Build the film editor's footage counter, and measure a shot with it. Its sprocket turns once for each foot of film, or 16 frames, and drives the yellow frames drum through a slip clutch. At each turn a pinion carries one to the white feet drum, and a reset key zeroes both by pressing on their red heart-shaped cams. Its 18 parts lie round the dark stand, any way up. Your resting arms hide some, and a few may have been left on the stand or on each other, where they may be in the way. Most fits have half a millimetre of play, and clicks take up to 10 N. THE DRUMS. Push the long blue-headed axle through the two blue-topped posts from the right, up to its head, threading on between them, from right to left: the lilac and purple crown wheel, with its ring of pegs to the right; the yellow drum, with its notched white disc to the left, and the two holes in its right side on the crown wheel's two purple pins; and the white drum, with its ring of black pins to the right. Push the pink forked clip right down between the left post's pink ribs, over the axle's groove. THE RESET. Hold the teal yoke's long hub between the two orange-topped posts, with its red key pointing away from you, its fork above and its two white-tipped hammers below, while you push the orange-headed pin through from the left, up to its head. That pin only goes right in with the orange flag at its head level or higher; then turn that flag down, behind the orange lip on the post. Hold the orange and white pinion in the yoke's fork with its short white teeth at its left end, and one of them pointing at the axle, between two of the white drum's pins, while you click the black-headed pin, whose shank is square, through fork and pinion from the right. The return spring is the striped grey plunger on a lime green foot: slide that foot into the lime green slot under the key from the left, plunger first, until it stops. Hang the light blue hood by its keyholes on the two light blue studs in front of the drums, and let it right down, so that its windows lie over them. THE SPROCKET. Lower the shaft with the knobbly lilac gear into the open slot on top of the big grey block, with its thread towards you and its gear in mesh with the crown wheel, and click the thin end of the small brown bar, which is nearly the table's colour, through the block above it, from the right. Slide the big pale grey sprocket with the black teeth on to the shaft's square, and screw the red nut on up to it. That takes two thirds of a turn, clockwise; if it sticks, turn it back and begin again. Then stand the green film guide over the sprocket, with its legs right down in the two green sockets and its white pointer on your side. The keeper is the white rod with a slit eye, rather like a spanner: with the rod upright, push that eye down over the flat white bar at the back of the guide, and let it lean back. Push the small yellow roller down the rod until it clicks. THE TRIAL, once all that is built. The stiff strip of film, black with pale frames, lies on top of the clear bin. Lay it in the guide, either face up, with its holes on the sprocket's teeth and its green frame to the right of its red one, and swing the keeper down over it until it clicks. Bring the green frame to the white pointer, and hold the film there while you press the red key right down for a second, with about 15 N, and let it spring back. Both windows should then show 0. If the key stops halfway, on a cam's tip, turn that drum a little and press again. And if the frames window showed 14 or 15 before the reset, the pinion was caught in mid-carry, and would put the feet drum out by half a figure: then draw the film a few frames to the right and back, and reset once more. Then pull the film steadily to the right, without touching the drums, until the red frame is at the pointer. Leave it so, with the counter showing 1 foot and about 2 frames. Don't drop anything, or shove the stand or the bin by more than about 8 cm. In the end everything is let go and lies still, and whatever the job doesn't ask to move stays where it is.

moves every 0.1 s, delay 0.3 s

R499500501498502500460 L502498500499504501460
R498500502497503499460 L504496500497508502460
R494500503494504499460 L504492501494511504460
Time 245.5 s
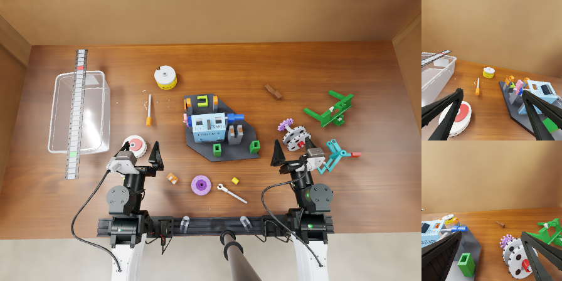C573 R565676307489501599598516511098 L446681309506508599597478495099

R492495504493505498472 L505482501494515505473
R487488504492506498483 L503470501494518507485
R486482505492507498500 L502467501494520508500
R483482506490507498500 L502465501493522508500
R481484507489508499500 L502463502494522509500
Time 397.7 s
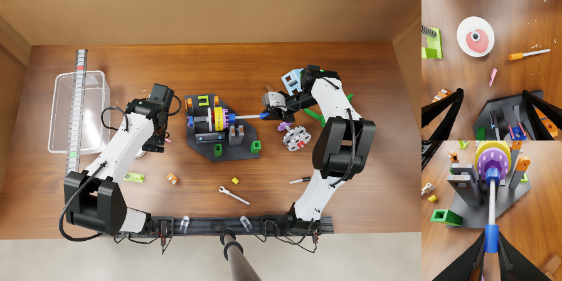C573 R549698339430571496496502600020 L454702318479597512507489599098

L473515492495500518500
L476515492494500516500
L479514493494500514500
L482511494495500512500
L484511493495499511500
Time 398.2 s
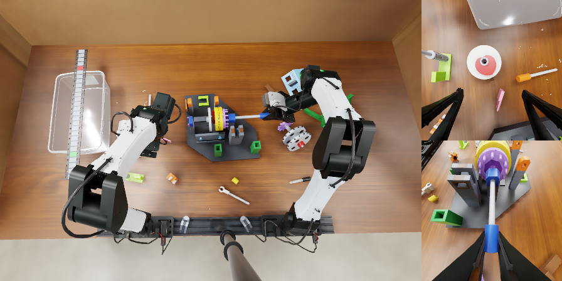C573 R549698339430571496496502600020 L443707315457590510508493599098

L484511493494499510500
L484513492494499510500
L484513491494499509500
L485511492495499508500
L487509494495499507500
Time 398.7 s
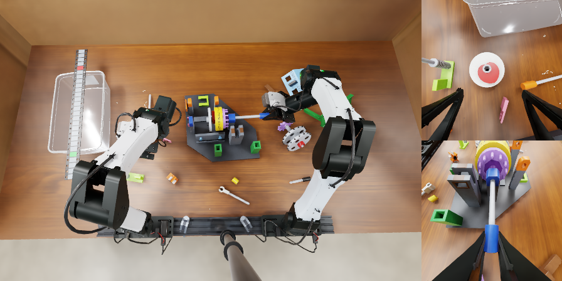C573 R549698339430571496496502600020 L440708314451587509509495599098

L489508495495499506500
L489507495495499506500
L490507495496499506500
L490507495496499506500
L492505496496499505500
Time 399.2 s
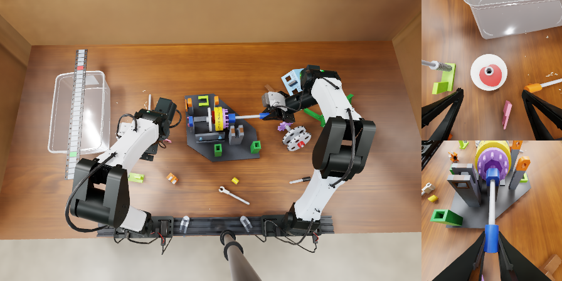C573 R549698339430571496496502600020 L439709313449586508509496600098

L494503497498499503500
L497501499
L498500499
hold
hold
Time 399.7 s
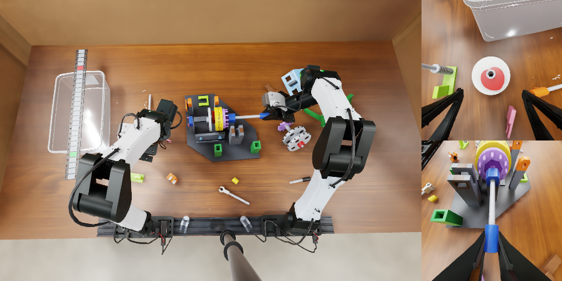C573 R549698339430571496496502600020 L437711313445583505509500600098

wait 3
L495505503500504500500
L491510506501508501500
L486514503499510502500
L486512500497510503500
L489506499497509502500
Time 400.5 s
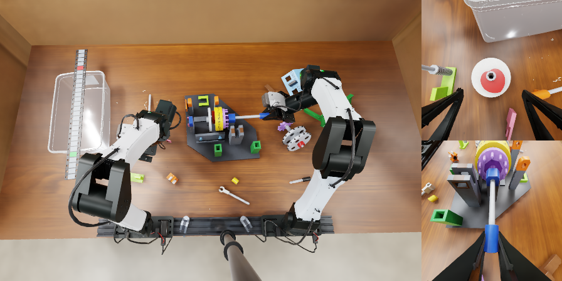C573 R549698339430571496496502600020 L435714314445583507509498600098

L492504500498506502500
L493504501499505501500
L493503502500503501500
L493504501499503501500
L496502501
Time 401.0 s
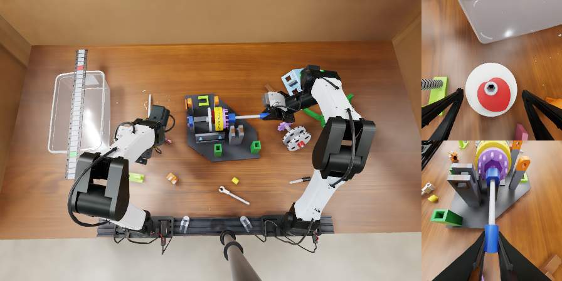C573 R549698339430571496496502600020 L431719313444583509516500599098

L496503500498502501500
L496504500
L495506499
L496505498497502500500
L498503499497502500500
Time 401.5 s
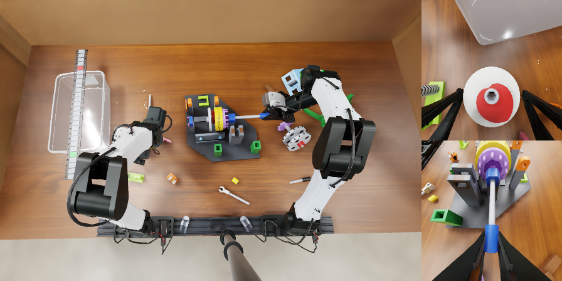C573 R549698339430571496496502600020 L429721313444582510516499599098

hold
hold
hold
hold
hold
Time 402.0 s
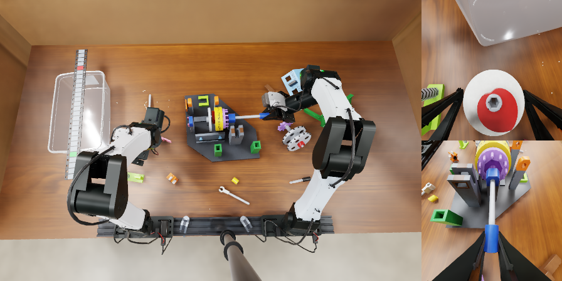C573 R549698339430571496496502600020 L427722313444582509516500599098

hold
hold
hold
hold
hold
